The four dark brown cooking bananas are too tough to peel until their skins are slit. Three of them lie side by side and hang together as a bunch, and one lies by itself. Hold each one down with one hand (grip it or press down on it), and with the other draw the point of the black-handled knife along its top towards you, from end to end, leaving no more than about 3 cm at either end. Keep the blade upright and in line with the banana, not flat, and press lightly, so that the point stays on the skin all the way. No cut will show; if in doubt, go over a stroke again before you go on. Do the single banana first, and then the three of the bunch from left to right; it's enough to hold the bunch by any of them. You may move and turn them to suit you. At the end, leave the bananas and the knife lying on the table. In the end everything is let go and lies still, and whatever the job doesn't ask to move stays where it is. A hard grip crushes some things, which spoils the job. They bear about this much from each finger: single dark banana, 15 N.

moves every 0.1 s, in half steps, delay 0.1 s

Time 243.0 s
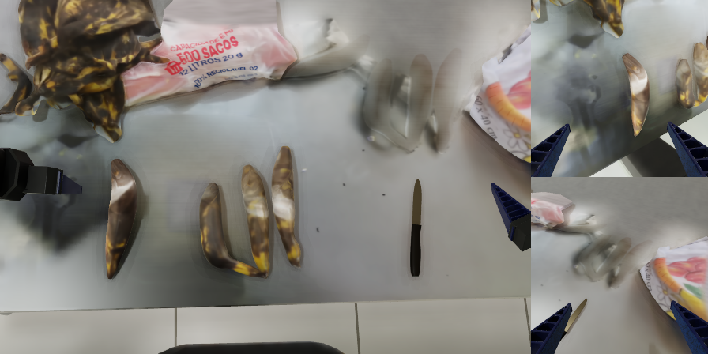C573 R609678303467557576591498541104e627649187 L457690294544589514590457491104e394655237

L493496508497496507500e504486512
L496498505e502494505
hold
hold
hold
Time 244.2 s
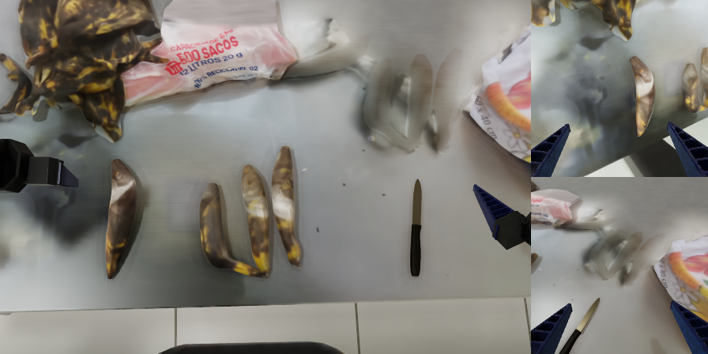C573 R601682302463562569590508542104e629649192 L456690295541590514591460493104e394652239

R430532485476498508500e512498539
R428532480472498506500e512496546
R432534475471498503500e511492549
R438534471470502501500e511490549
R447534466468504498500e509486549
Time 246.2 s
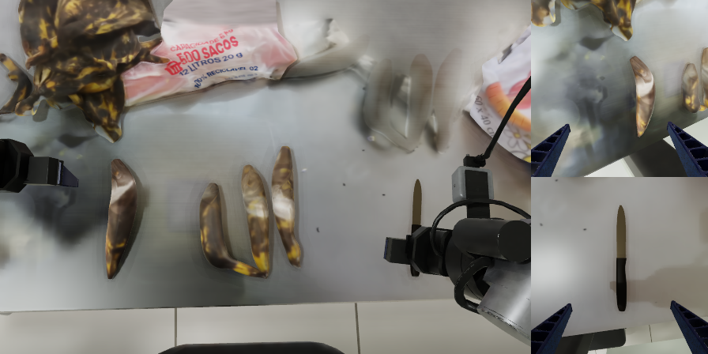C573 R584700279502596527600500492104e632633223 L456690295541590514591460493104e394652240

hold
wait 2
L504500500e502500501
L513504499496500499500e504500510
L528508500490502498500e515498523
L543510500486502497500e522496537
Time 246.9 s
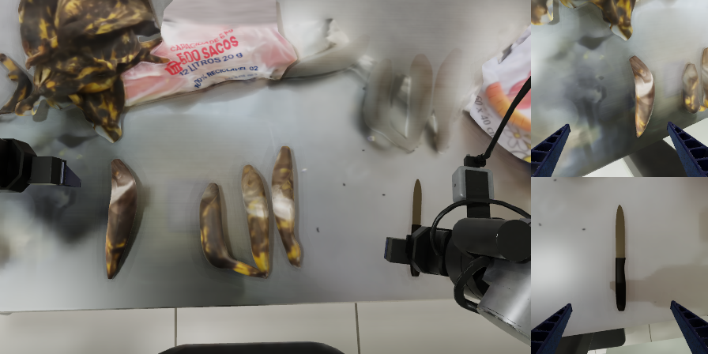C573 R584700279503596527600500492104e632633223 L458691295541590511591459494104e396651242

L552510499482504497500e529492546
L559512498478504500500e537488553
L559514498478502506500e543480560
L557514497479504511500e549472560
L550514498479502515500e554466560
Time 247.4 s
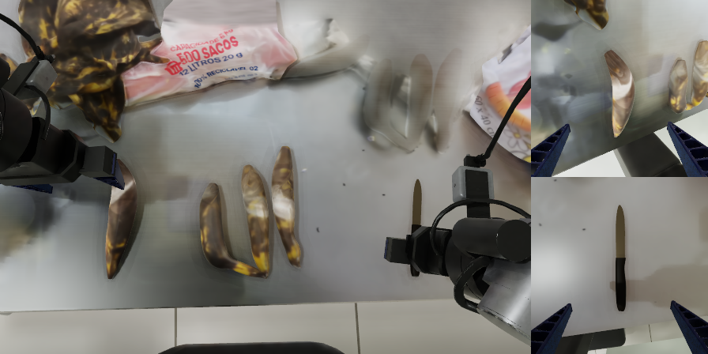C573 R584700279503596527600500492104e632633223 L472694294538592493592462500104e405647255

L543514500481500521500e558460555
L533512502484498524500e560454550
L521508506488496525500e558450542
L511504511492494527500e557450535
L503502514495492528500e555452528
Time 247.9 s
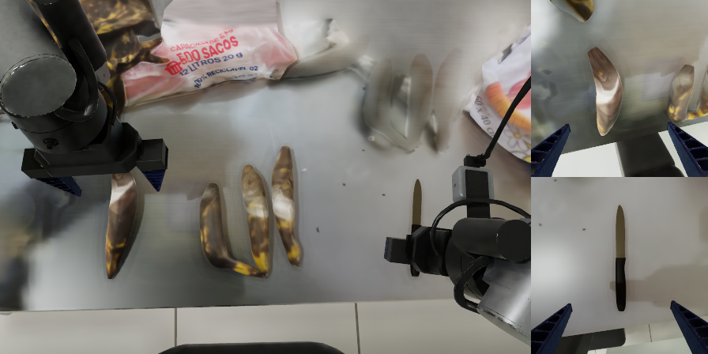C573 R584700279503596527600500492104e632633223 L479697295519597482598482507104e419637266

L498498516498492527500e549454522
L494496515500494522500e540460514
L495494513502494516500e529470509
L499496508503496510500e517484505
Le507494503
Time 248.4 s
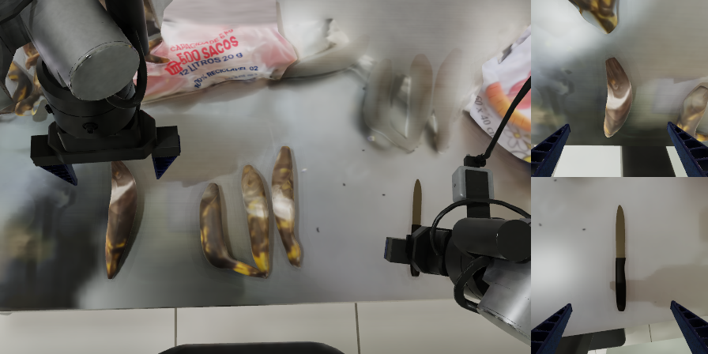C573 R584700279503596527600500492104e632633223 L478696299503598483599500513104e428628270

hold
hold
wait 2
L503512499498500499495
L503524499498500499495
L501530498500500500494
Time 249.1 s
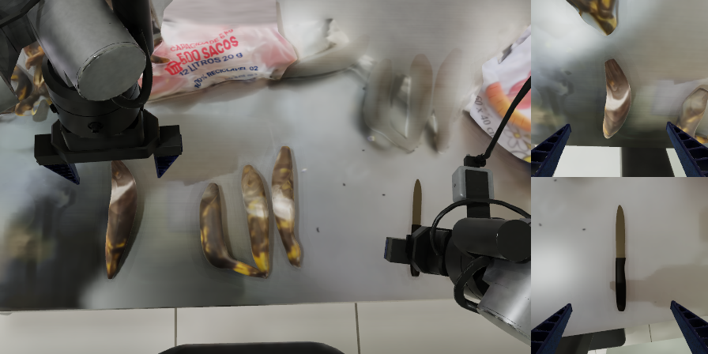C573 R584700279503596527600500492104e632633223 L478698299503598482599500513099e429628271

L500528500500502500494e500496500
L501526498500502500494e502492501
L497520501500500500494
L499516497500500500494
L499516497500500500494
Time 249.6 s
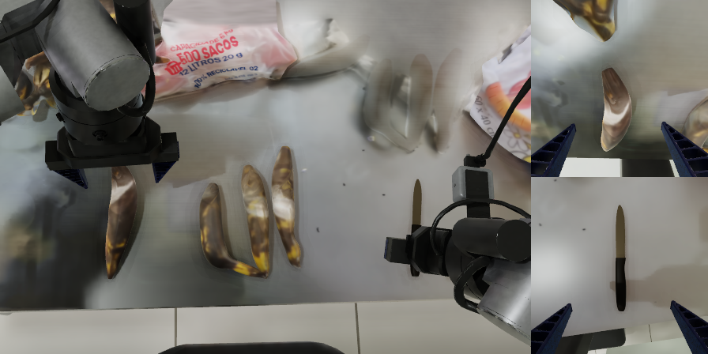C573 R584700279503596527600500492104e632633223 L478703299503598483599500513089e429629271

L499516497500500500494
L501516498500500500494
L501516498500500500494
L501516498498502499494
L499514497498502499494e504494501
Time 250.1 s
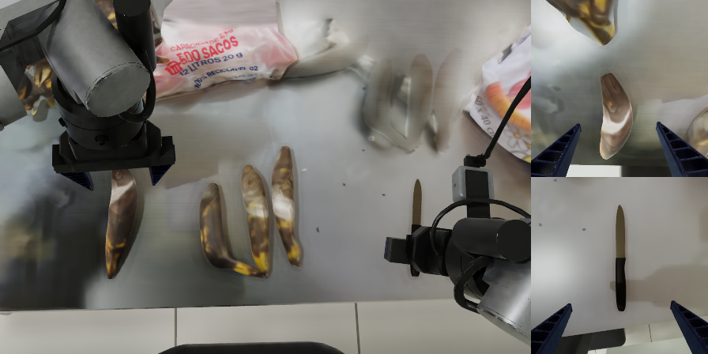C573 R584700279503596527600500492104e632633223 L478707299503598483599500513079e429630271

L498512499500500500494e504492501
L497506501501500503494
L500508500500500500494
L502508501500500500494
L500508500500500500494
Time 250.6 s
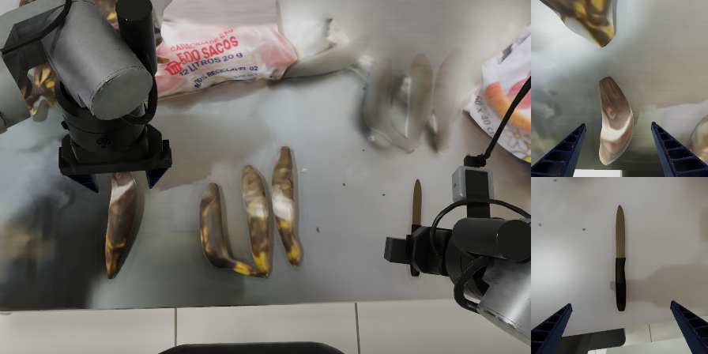C573 R584700279503596527600500492104e632633223 L478709299502598483599500513068e429629271

L501510498500500500494
L499510497500500500494
L499510497500502500494
L501510498500502500494
L501510498498500499494
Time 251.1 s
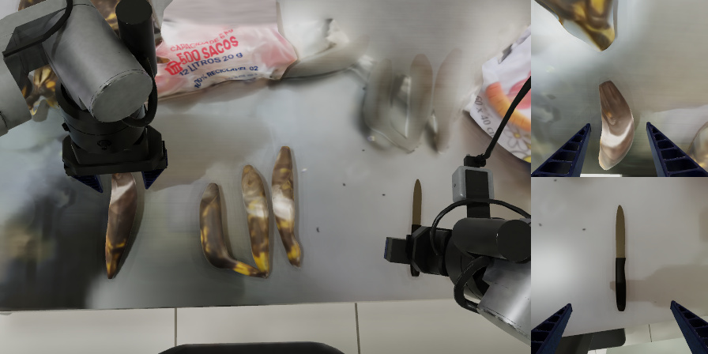C573 R584700279503596527600500492104e632633223 L478711299502599483599500513058e429630271

L501510498498500499494
L498510499
L501506498
hold
hold
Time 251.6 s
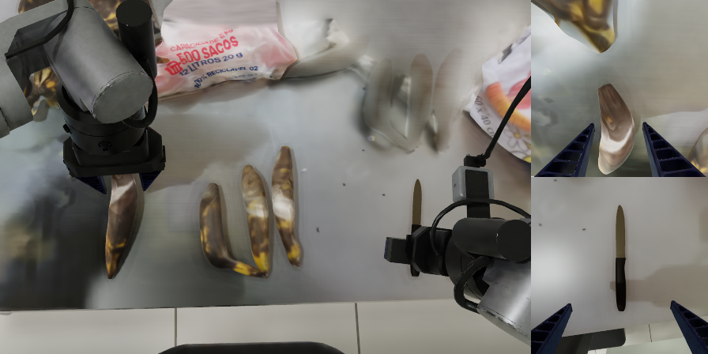C573 R584700279503596527600500492104e632633223 L478712299503598482599500513053e430631271

hold
R501512498500500500460 L500502500500502500495
R501522498500502500460 L500502500500500500495
R498528495500502500460 L500502500500500500494
R498524495500500500469 L498500499500500500494
R498522495500500500481 L498500499500500500494
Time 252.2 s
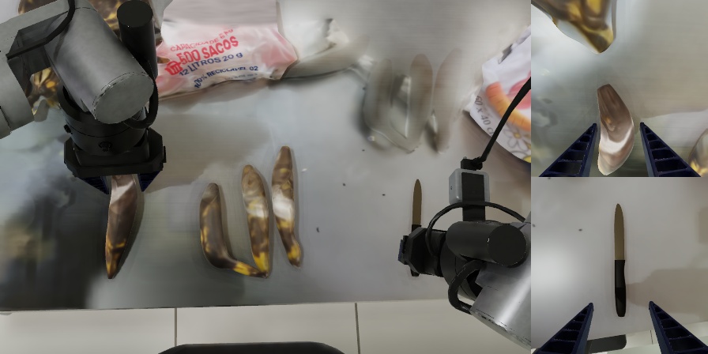C573 R584704279503596528600500491048e632634223 L478712298502598482599500513044e430631271

R500520496500502500493 L500500500500500500494
R500516496 L500500500500500500494
R499516497 L500500500500500500494
R499516497 L500500500500500500494
R499514497 L500500500500500500494
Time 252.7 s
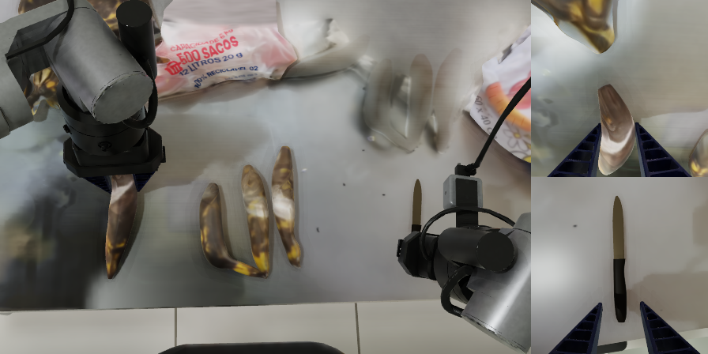C573 R584709278504596528599499490041e632635223 L478712299502598482599500513034e430631271

R498512499 L500500500500500500494
R499512497 L500500500500500500494
R500510500 L500500500500500500494
R500508500 L500500500500500500494
R499508497 L500500500500500500494
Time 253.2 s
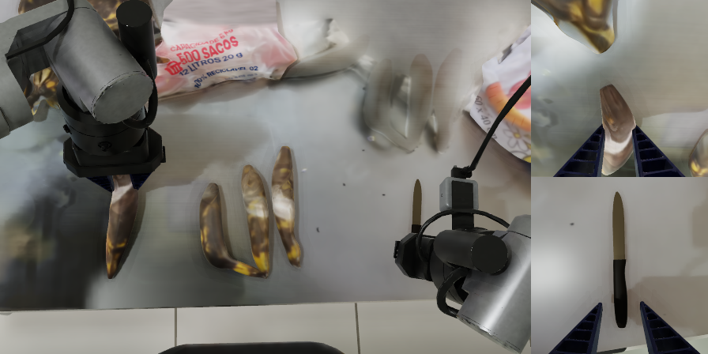C573 R584711278503596528599499490041e632636223 L478712299502598482599500513028e430631271

R498508499 L500500500500500500495
R498508499 L500500500500500500495
R498508499
R500508500 L500500500500500500507
R500506500
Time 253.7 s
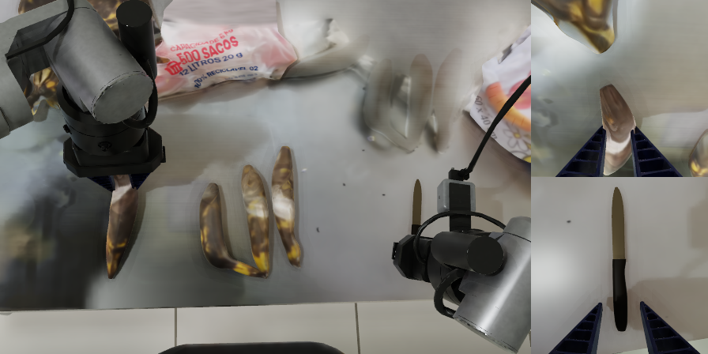C573 R584713278503596528599499490041e632637223 L478712299502598482599500513026e430631271

R500508500
R498508499
R498508499
R500508500
R500504500
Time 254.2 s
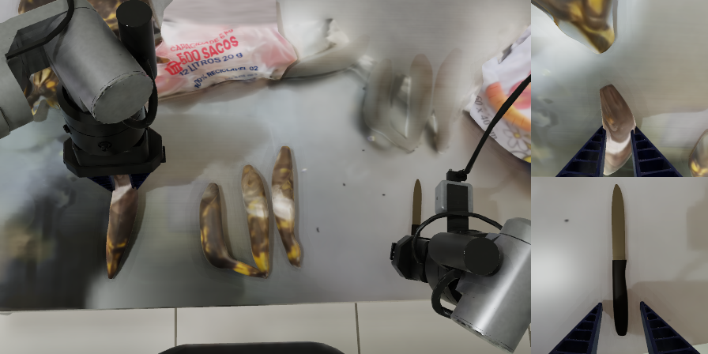C573 R584714278503596528599499490041e632638223 L478712299502598482599500513026e430631271

hold
hold
hold
R499502497499500502460 L501498498500496500500
R499502497499500502460 L499494497500490500500
R499502497498500499473 L499492497500486500500
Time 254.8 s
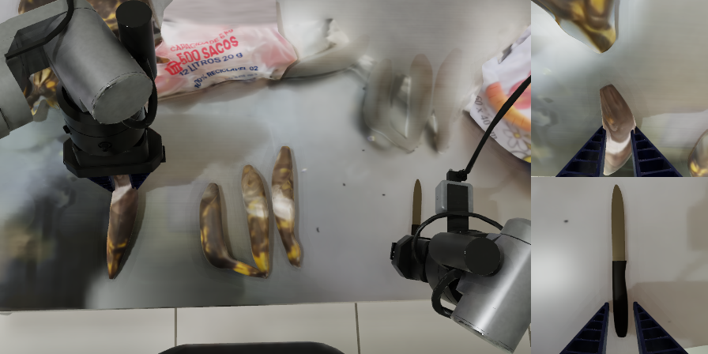C573 R584714278503596528599500490012e632638223 L478712298503598482599500516026e429631271

R498502499498500499489 L501492498500486500500
R499502497500500500489 L503492499500490500500
R501502498500500500489 L501496498501484498500
L501500498501476498500
L499502497500482500500
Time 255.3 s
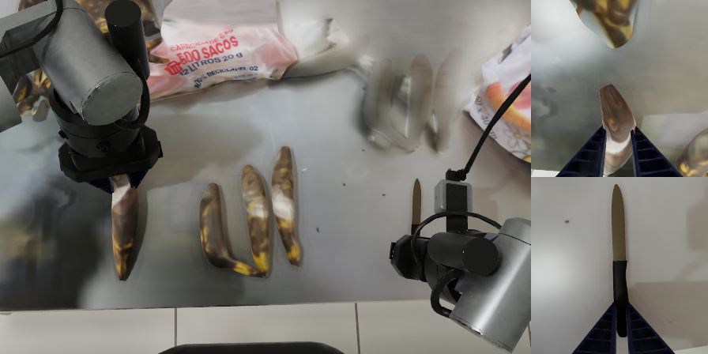C573 R584715279503596528599499490012e632639223 L478711298506598483595500531026e427630270

L500502496500484500500
L500504496500478500500
L498504495500480500500
L500502496498492499500
hold
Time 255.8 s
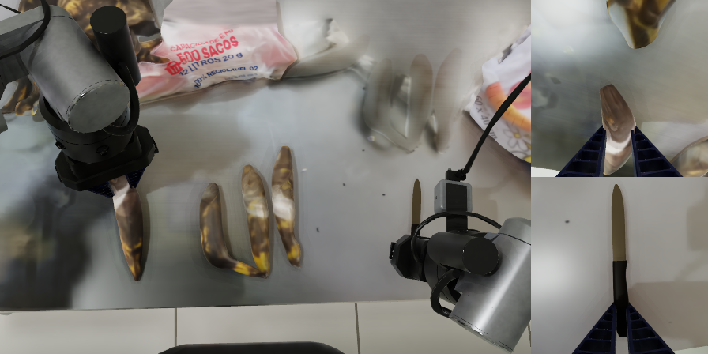C573 R584715279503596528599499490012e632638223 L478712297508598484590500543026e424630269

hold
hold
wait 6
R501466496
R501430496
R504408506
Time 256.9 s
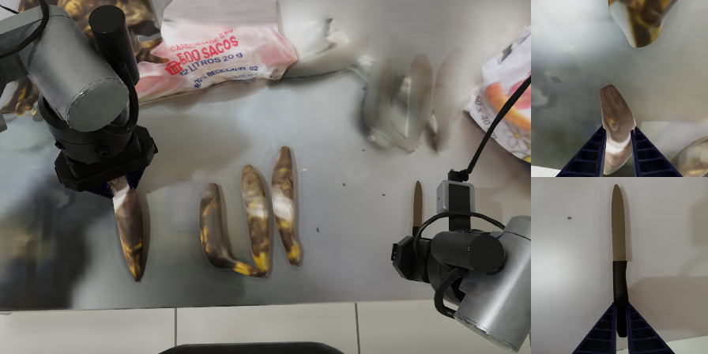C573 R584708277503596527599500489012e632635223 L478712297508598484590500543026e424630269

R502408505
R502408507
R501406509
R503442508
R503480508
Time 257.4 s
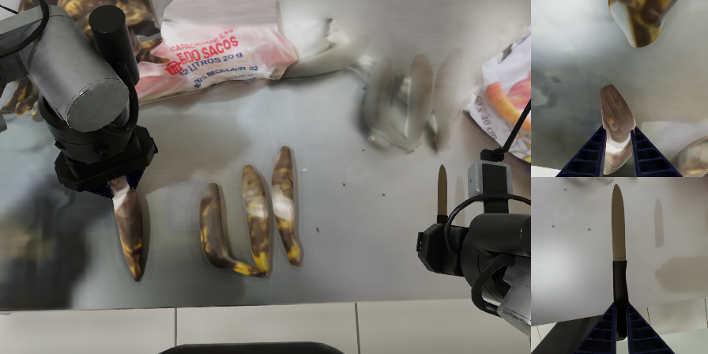C573 R584687278503596528599499490012e631629224 L478712297508598484590500543026e424630269

hold
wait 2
R491502501498500506490e500506500
R467512502497504518490e501518503
R431520505496510533490e501534509
R397524504490514548490e500548517
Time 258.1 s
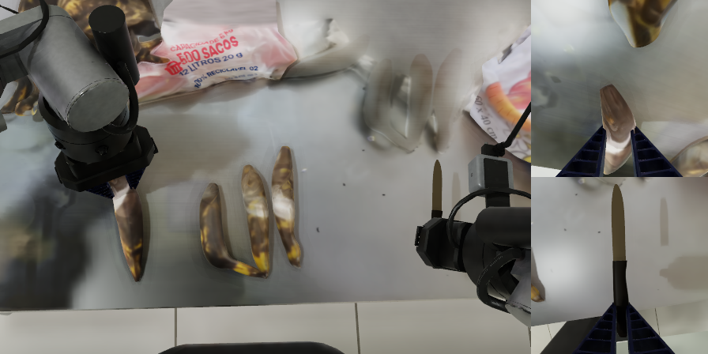C573 R577690279492596526598512486012e631633226 L478712297508598484590500543026e424630269

R366518503485516559490e497560525
R342508502480516567490e489568532
R325492497474514571490e483574543
R317476490468514571490e472574554
R314460480463512567490e463568561
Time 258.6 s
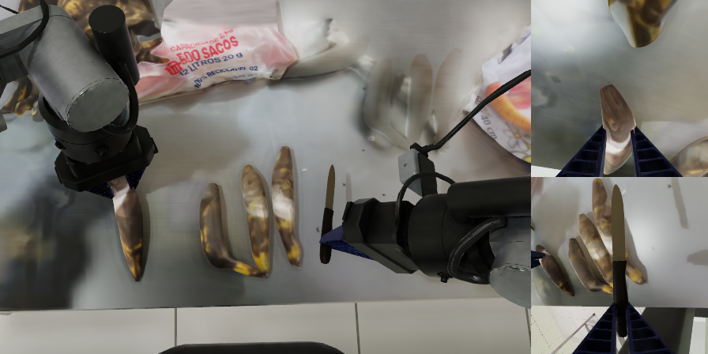C573 R536689278440579513572560465012e627648235 L478712297508598484590500543026e424630269

R322450472456506562490e456560567
R337446466453502553490e449550568
R358448461455500543490e446540565
R379452459459496533490e449530557
R403464462463496524490e453522548
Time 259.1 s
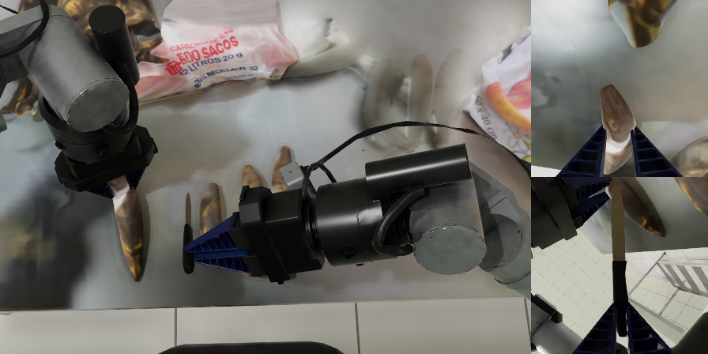C573 R496676270411545490541566437012e617661249 L478712297508598484590500543026e424630269

R430474470473496515490e464514535
R461486480484498509490e479506520
R486494492495500502490e493502508
R497500497
hold
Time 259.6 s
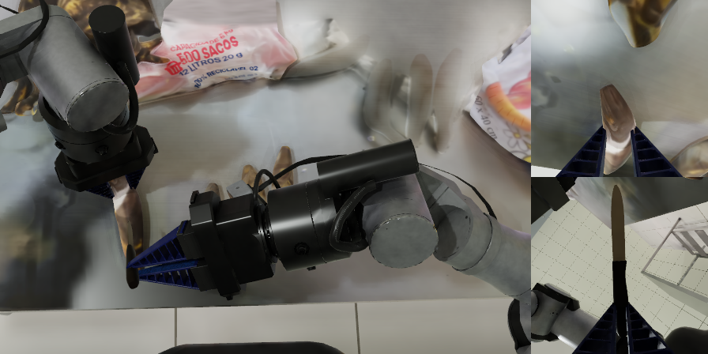C573 R486673266409537483537560429012e610664256 L478712297508598484590500543026e424630269

hold
hold
R492518520
R488538542
R490534537
R489520539
